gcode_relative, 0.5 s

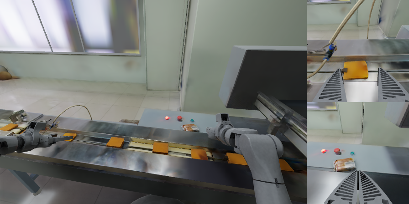R 451 -307 116, 81 -6 -59, -7 -100 0, 0. L 442 598 61, 77 -10 -63, -13 -99 0, 102. Base. Camera -120 25 640, 86 1 -50, 0 -100 0

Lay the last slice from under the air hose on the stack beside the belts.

T1 G91 G1 X0.0 Y0.0 Z0.0 A0.0 B0.0 C0.0 S0.0
T2 G91 G1 X28.4 Y6.4 Z-22.9 A1.1 B4.3 C1.1 S94.2
M100 (base) 0.0 0.0 0.1
